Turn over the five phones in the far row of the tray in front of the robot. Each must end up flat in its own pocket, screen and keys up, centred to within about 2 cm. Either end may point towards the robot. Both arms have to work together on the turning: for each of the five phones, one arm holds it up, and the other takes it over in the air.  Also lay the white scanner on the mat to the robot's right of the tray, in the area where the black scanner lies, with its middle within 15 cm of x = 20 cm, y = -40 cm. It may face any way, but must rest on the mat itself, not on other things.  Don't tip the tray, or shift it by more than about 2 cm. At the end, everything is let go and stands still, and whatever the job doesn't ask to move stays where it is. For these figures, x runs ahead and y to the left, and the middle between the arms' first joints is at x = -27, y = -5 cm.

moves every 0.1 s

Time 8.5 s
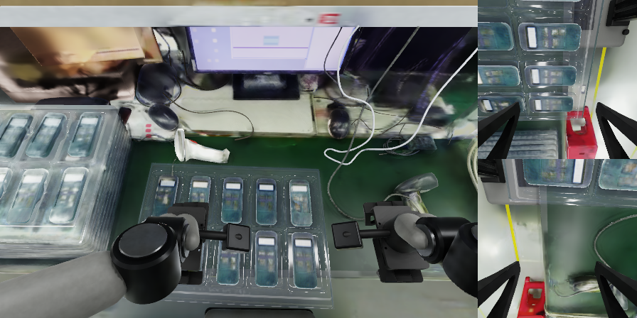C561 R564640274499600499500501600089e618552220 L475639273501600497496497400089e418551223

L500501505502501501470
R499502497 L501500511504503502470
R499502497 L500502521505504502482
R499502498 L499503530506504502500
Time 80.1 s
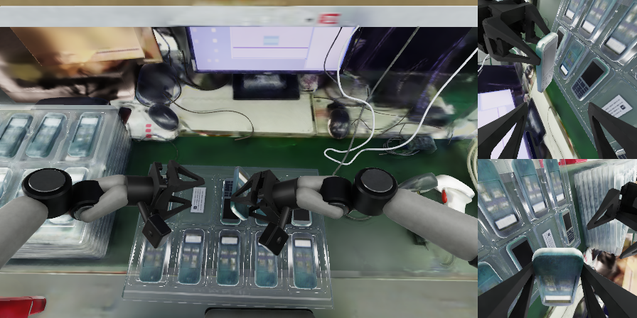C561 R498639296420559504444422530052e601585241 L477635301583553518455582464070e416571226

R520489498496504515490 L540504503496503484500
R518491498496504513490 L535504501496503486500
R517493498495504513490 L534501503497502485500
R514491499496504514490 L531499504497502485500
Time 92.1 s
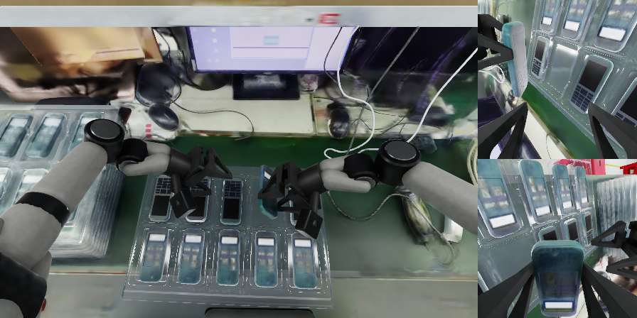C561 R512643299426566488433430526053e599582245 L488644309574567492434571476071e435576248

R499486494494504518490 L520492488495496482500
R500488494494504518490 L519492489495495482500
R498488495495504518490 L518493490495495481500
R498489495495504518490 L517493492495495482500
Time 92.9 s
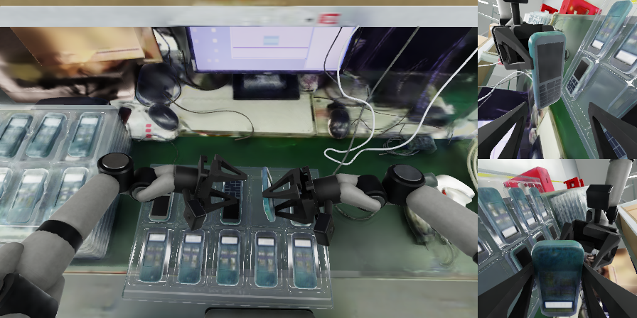C561 R511636296406532490466414537053e601592240 L499639304595532497469587462071e433586244

R496496497496502511490 L511499494497498489500
R497494498497501511490 L508498496497497489500
R497495500498502510490 L506496498498497490500
R497496499498502508490 L507496498498498491500
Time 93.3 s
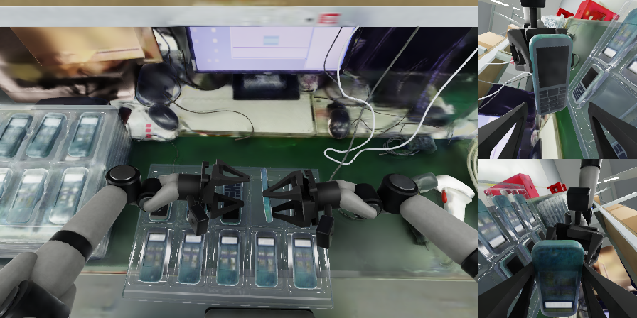C561 R510634295402516493482411543053e599597238 L502639303598519500483589457071e435591242

R496496499497501510490 L507496498498497489500
R497496499497502512490 L508496499497497486500
R496497500497502512490 L507499497496497487500
R497499498498501507490 L505500498497498492500
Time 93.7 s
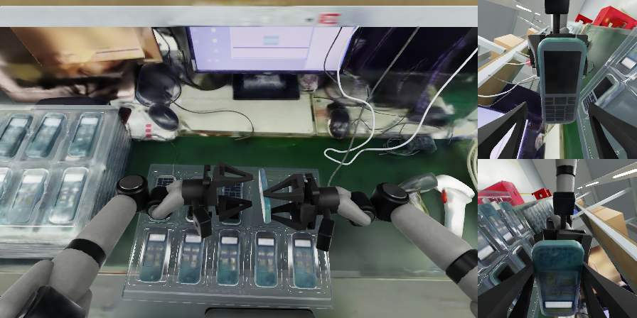C561 R509634295400502495496412547053e596602237 L505637302600503503498589454071e437597241

R498498500 L501500499499499497500e502509495
R500497501 L499498501e501506497
R500497502
R500498503 L502500497
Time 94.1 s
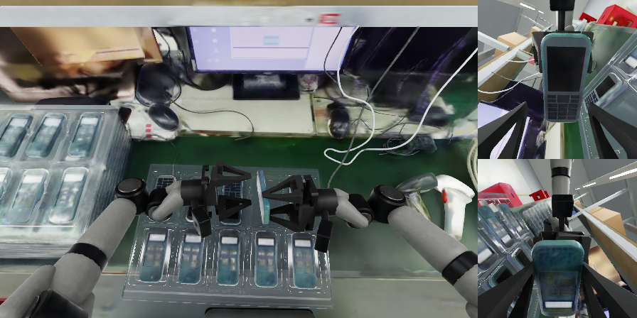C561 R509634294400500495497412547053e596603236 L504637303600502505501589454071e437598240

R500498502 L502500497
L502501497
L501500498
hold
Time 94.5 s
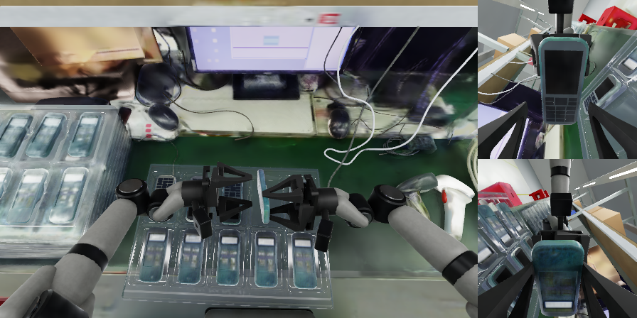C561 R509634295400500495497412547053e596603236 L504637303600501504501589454071e437599240

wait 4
L507503500502501500495
L514505500503501499495
L518504500
L517501501
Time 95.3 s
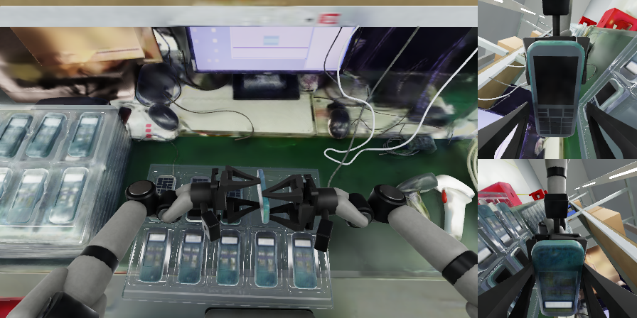C561 R509633295400500495497412547053e596603236 L509639302600500503501589455066e439602240

L511500502
L508500501
L504499501501501501475
L501499502501500501475
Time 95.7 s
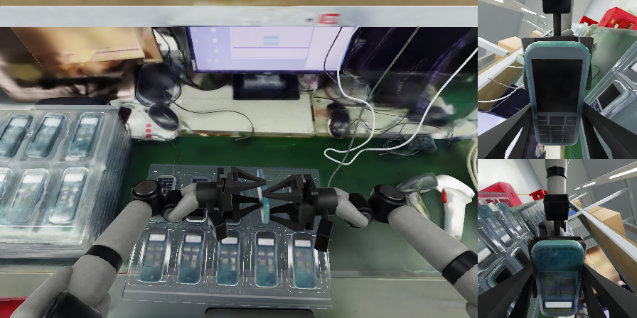C561 R509634294400500495497412547053e596603236 L512638302600499503502590455054e440602240

L500501501500500501487e501504498
L500501501500500501490e501504498
L501501500501500501490
L500500501501500500490
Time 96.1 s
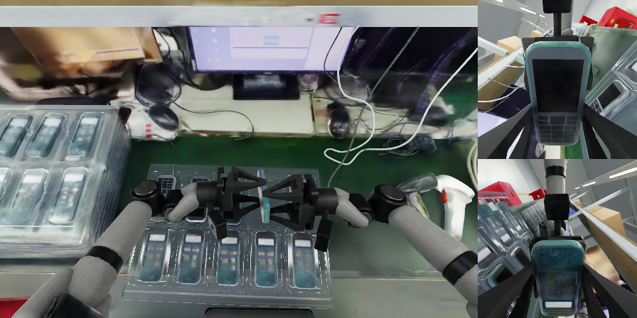C561 R509634295400501495497412547053e596603236 L512638302600500503502590455053e440603240

R500500500500499500515
R501501500500500500515
R500499500500500500512
hold
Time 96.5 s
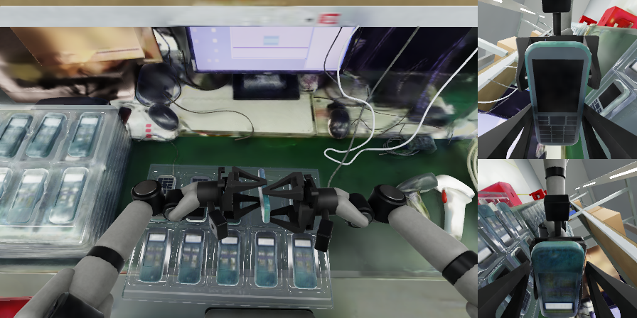C561 R509634295400500495497412547066e596603236 L512638303600500503501590456053e440603240

hold
hold
hold
R510501501504499492500 L499501500501502508490
R519502502507499484500 L497502500503505516490
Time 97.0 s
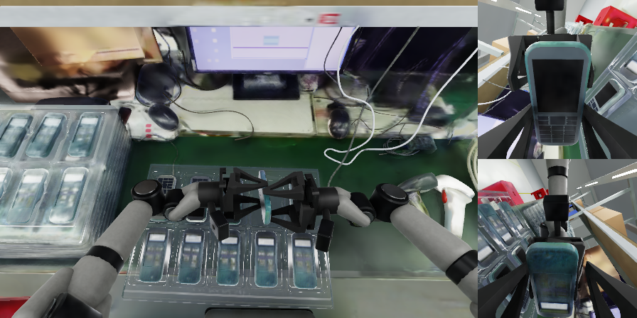C561 R509633294400502495496411546066e597603236 L512639302600503502498590456053e440603240

R528502504509499480500 L495499502505506520490
R531501506509500480500 L493499506506505521490
R530505503509499479500 L497501504505505520490
R530506502508498478500 L499501504505505520490
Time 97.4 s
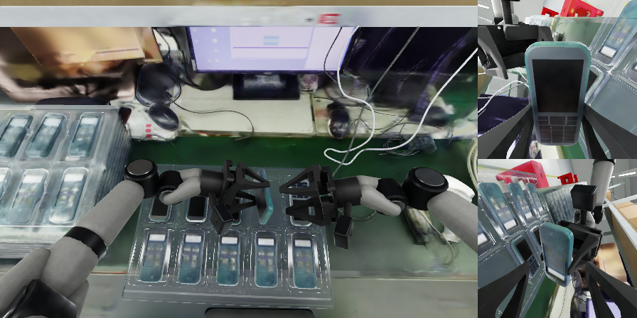C561 R521633296405532496468411533066e607589235 L511641303594535494466587465053e436591243

R531505504508499479500 L499501505505505520490
R531504505509499479500 L500501506505505519490
R531505505509499479500 L501502507505505519490
R532505505508499479500 L502503507505505519490
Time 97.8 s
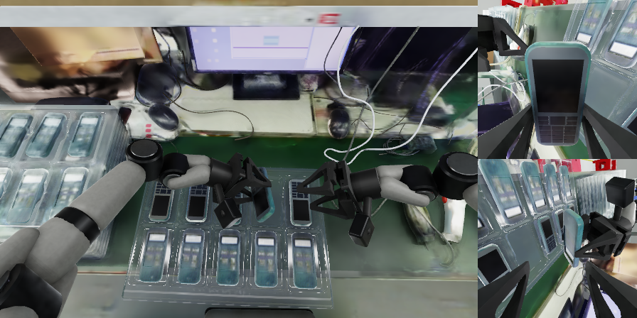C561 R532634298418557500444420523066e612578233 L510644305580560491440576474053e436583247

R531504505508499479500 L504503507505506519490
R530504505508499479500 L507503507505506519490
R528504505508499480500 L507505507505506520490
R528503505508499480500 L505506507505506520490
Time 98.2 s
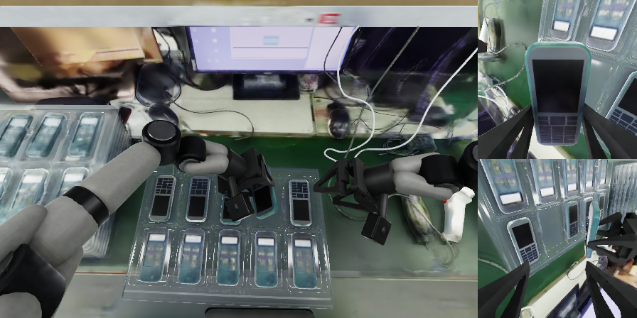C561 R543636300437577506424437514066e615570231 L512646308560580490420558484053e439576251

R526503504505499488500 L506507506505506519490
R524502504502500495500 L505509507505506520490
R522503503 L503513506505506521490
R520502503 L503513507505505520490
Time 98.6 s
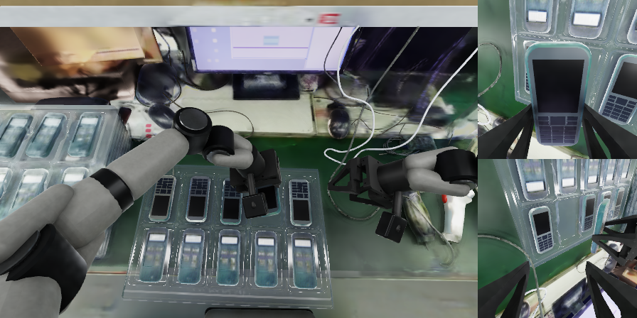C561 R551636302444582509419443512066e616567230 L514650310535593492406535494053e446573255

R516502502 L504513506505505520490
R514503501 L502515506505506520490
R510502501 L502516505505506520490
R507502500 L502517504505505520490
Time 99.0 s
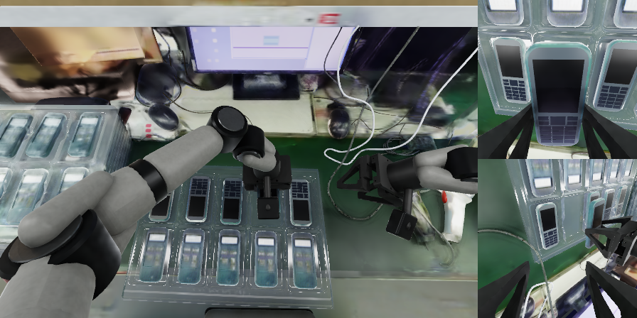C561 R555636303444582509419443512066e616567229 L515656312508600497400508503053e454573259

R504502499 L502516502503504513490
R502502499 L501514502502502505490
R502502499 L498513502
R502501499 L496510500
